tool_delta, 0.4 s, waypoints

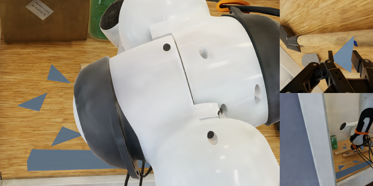R 249 808 698, 64 75 17, -73 53 44, 37. Camera 870, 11 77 63, 99 -14 0

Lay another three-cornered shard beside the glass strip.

R500515487500500501463
